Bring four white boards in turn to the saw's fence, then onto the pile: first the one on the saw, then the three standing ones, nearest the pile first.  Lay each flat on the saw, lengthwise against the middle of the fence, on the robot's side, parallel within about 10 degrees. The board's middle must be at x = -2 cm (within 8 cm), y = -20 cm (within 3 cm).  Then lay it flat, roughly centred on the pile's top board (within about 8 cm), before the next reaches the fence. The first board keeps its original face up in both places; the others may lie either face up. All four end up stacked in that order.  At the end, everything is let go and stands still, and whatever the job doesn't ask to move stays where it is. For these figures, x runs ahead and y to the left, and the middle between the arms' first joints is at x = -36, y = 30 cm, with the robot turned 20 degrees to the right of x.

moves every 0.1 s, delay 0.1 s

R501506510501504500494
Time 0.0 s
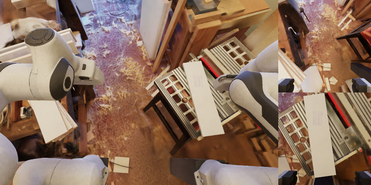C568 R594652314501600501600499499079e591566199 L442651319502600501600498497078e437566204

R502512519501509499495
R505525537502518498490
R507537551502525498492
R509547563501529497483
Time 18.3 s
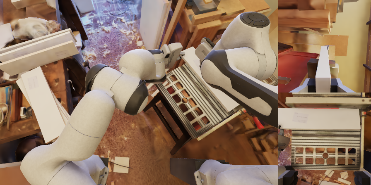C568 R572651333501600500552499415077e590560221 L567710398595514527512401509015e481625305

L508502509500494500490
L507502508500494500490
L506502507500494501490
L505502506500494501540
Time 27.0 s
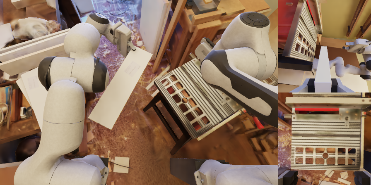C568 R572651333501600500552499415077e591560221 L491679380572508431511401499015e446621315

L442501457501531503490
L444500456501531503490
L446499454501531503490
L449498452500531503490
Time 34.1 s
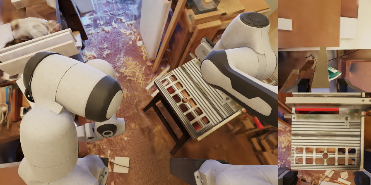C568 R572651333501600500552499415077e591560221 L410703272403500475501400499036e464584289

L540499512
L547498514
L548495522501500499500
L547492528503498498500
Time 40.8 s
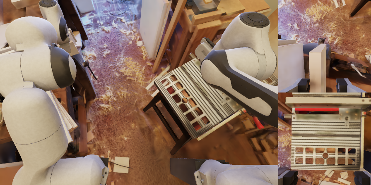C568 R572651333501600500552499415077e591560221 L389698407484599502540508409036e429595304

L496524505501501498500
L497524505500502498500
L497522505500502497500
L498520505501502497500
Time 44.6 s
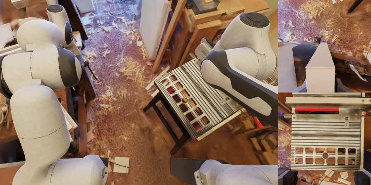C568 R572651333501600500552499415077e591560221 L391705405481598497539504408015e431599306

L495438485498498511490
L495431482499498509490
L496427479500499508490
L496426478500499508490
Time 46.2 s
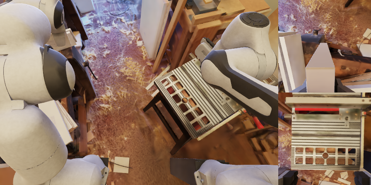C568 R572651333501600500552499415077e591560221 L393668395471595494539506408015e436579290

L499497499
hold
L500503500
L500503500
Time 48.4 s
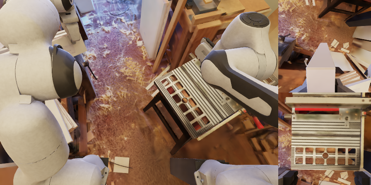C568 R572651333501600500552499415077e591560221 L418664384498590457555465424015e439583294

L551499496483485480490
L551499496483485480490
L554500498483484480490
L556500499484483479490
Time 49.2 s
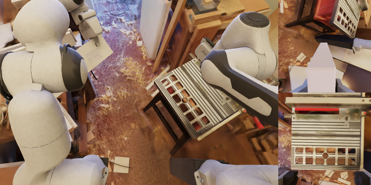C568 R572651333501600500552499415077e591560221 L449666380540567438554428457015e438593303

L571508513489478478490
L572510516489477479490
L573511517490475479490
L574512517490474479490
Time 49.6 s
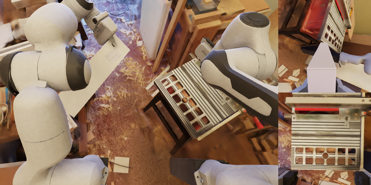C568 R572651333501600500552499415077e591560221 L470671383561553441548416473015e439597305

L574511517491474480490
L573510516491473481490
L573510516492473483490
L572510516492473484490
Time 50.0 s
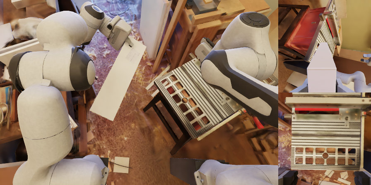C568 R572651333501600500552499415077e591560221 L491677387579539453538408487015e442600307

L571511515493472486490
L570511516493472488490
L568513516494472490490
L566513516494472491490
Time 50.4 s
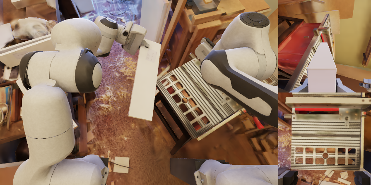C568 R572651333501600500552499415077e591560221 L513683390591530472531405497015e447601307

L565514517495471491490
L563515517496471492490
L562517517497472492490
L561518517497472492490
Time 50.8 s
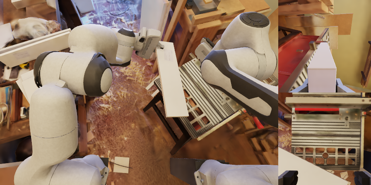C568 R572651333501600500552499415077e591560221 L534689393596527494527404505015e455602307

L559519518497472492490
L559519521497473492490
L555519523497475493490
L551519524497476493490
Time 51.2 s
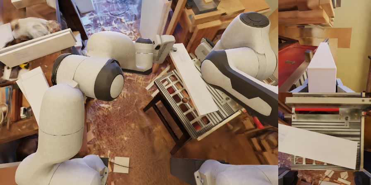C568 R572651333501600500552499415077e591560221 L553696394596525516524403510015e464607307

L543519523497479492490
L537519521498481492490
L529518520498484493490
L524518519498486493490
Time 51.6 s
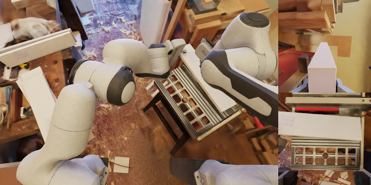C568 R572651333501600500552499415077e591560221 L567702396593523529520403512015e471616307

L518515519497487494490
L514513519497487494490
L510510518498487495490
L507508517498488495490
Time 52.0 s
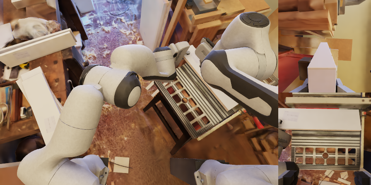C568 R572651333501600500552499415077e591560221 L573707397591521535518402511015e476624308

L505507516499489496490
L503507515499490496490
L501506514499491497490
L500506513499491498490
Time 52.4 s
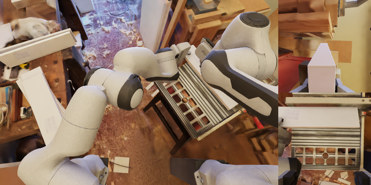C568 R572651333501600500552499415077e591560221 L575709399591520537518402510015e477628308

L499506512498492498490
L498505511498492498490
L498505510498492498540
L498504510498492498540
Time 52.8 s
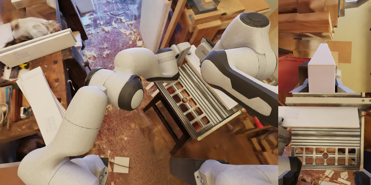C568 R572651333501600500552499415077e591560221 L576709399590520538517402510017e478629308

L498505510498492498540
L498505508499494498521
L498505505499496499500
L497506502
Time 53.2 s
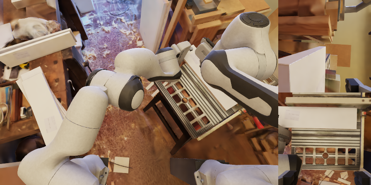C568 R572651333501600500552499415077e591560221 L576709401589519542515402512061e478631308

L497506500
L497504499
L496502499501502499500
L494499499501504499500
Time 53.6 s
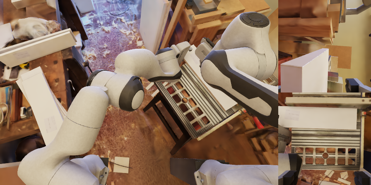C568 R572651333501600500552499415077e591560221 L576711402588519544515402513061e478632308

L490498498502508498500
L488498497502512496500
L485500494502516496500
L482501492501517496500
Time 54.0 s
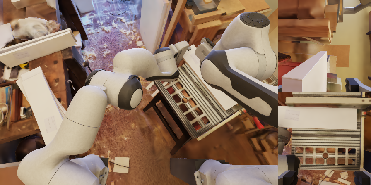C568 R572651333501600500552499415077e591560221 L574710403590516541513401509061e476633309

L484502490500516497500
L487502489499514498500
L492501488498511500500
L496501487497509501500
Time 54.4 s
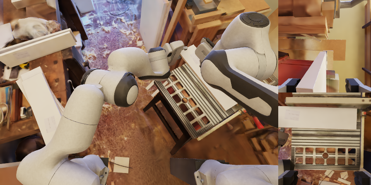C568 R572651333501600500552499415077e591560221 L569711404594510533510401504061e473634311

L498501487497508501500
L499500488497507501500
L498500488497507501500
L498501489497507502500
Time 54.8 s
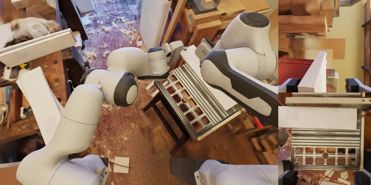C568 R572651333501600500552499415077e591560221 L569711404595510531509400504061e472634311

L497500491497506502500
L497499493497504502500
L499497495
L500496497
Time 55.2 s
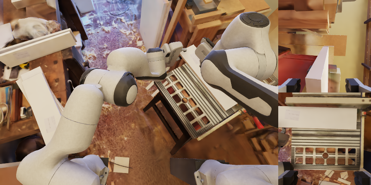C568 R572651333501600500552499415077e591560221 L568712402596511526510401506061e472633311

L501496498
L501498499
hold
L500502500
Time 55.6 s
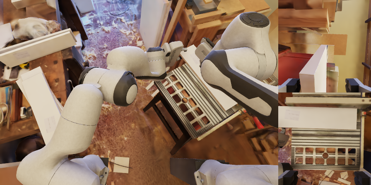C568 R572651333501600500552499415077e591560221 L568710401596512525511401507061e472631311

L500502501
L500502501
L501501502
L501501502
L501501502
L501501502
L501501502
L502500503
L502500504
L503500504500500501500
L503499505
L503500504
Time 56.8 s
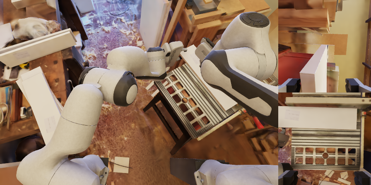C568 R572651333501600500552499415077e591560221 L568710401596513525511401507061e472631311

L502500504
L502501503500500501460
L502502503500500501460
L502501503500500500460
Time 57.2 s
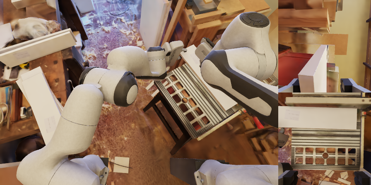C568 R572651333501600500552499415077e591560221 L568710401596514524513401507036e472631310

L503498503500500499475
L503497503500500498484
L503498502500500498484
L503498502500500498484
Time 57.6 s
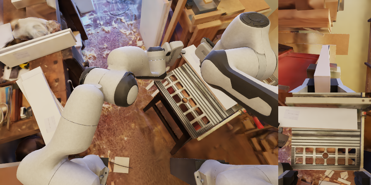C568 R572651333501600500552499415077e591560221 L568711401596515524514401507016e473631310

L501494500
L498491498498500497490
L491482496497500496490
L485474494496501495490
L477465492497502494490
L470457490497504493490
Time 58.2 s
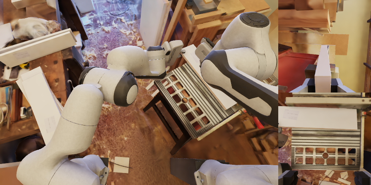C568 R572651333501600500552499415077e591560221 L567709402596514524513401508015e472630311

L469453488497505492490
L471454487497505491490
L479463486496503493490
L487472485496502494490
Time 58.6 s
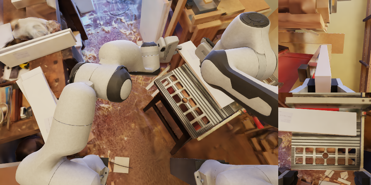C568 R572651333501600500552499415077e591560221 L560702403597511521510401506015e467624311

L494480484496502495490
L497483485496502495490
L497483487496502494490
L496483489496501494490
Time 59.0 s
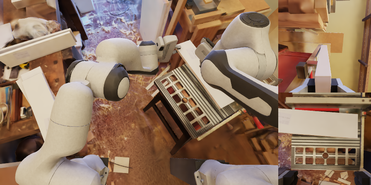C568 R572651333501600500552499415077e591560221 L559700402597511520509401506015e465620311

L494485490496501496490
L494492491496500498490
L496500491497500499490
L499506492
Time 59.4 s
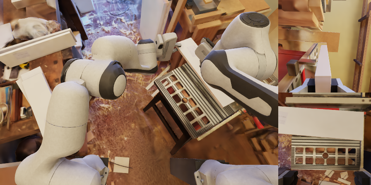C568 R572651333501600500552499415077e591560221 L558694401598507519505400508015e463617311

L501508495
L501506499
L501503503
L501501504
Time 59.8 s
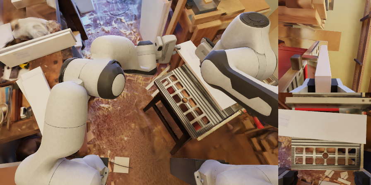C568 R572651333501600500552499415077e591560221 L557696398598507518506401510015e462616311

L502500505
L501500505
L501500505
L501501504
L501501504
L501502503
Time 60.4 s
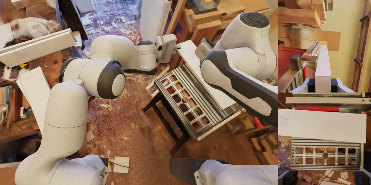C568 R572651333501600500552499415077e591560221 L557695398598507519505401510015e463616311

L501503502
L501503501
L502503500
L502501500
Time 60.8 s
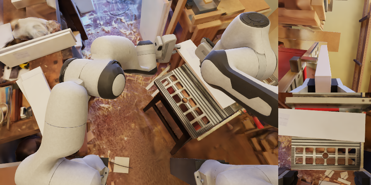C568 R572651333501600500552499415077e591560221 L557695399598507519505401509015e463616311

hold
L502499499
L502499499
hold
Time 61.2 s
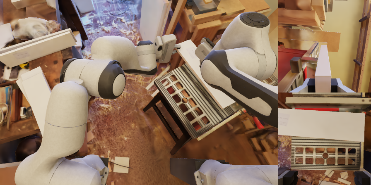C568 R572651333501600500552499415077e591560221 L558696399598506519505401509015e463617311

hold
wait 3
L493498500500502500490
L487495500500505500490
L475491499500509500490
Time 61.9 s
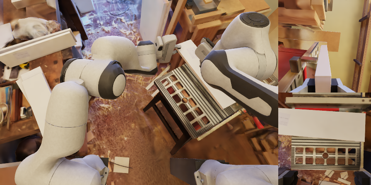C568 R572651333501600500552499415077e591560221 L558696399598506519504400509015e462617311

L464488498499513501490
L450484496499519502490
L441480495498522502490
L434477492498524503490
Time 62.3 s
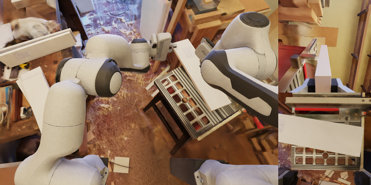C568 R572651333501600500552499415077e591560221 L550693400600503508503400507015e458616312

L431476491497525503490
L431477486497527504490
L432479484498528505490
L434483479498528506490
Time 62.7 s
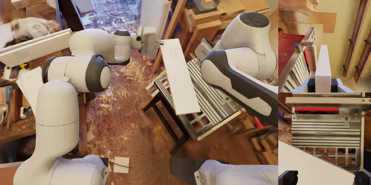C568 R572651333501600500552499415077e591560221 L530686398599502483503400505015e449615313

L435487477498528506490
L436492473498528506490
L436496470498529507490
L437500468498529507490
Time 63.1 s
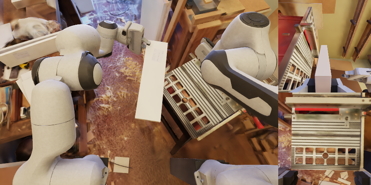C568 R572651333501600500552499415077e591560221 L511680391590504457505400501015e442616314

L437502467499529508490
L437504466499529508490
L437504464501529507490
L438504463501529506490
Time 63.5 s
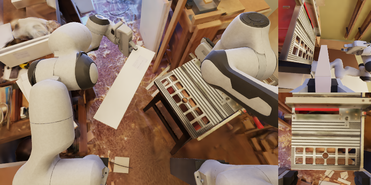C568 R572651333501600500552499415077e591560221 L493678380574507433508400499015e438619315

L440504462501529506490
L443504461501529506490
L445503459501529506490
L448502457500529506490
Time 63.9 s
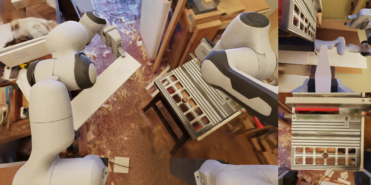C568 R572651333501600500552499415077e591560221 L477678369552510415508401494015e437620316

L450501455500530506490
L453497453500530506490
L454494449500530506490
L454490446500530506490
